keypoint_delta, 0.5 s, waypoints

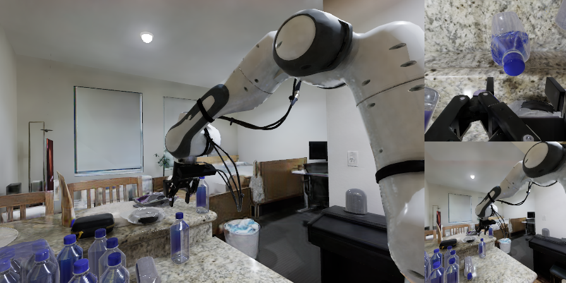R -129 222 789, -16 96 22, -81 0 -59, 62. Camera 444, 0 -1 100, 100 2 0

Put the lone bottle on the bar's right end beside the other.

R499555504497499497504500503
